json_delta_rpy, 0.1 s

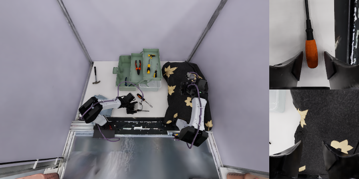R 252 -355 209, 70 6 -71, 8 -100 -1, 49. L 141 61 18, -7 -55 -83, -100 10 2, 50. Camera -177 29 982, 49 2 -87, 1 -100 -2

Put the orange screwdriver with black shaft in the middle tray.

{"right": {"grip": 0.58}, "left": {"rotation": {"roll": 0.0, "pitch": 0.2, "yaw": 0.1}, "grip": 0.10}}
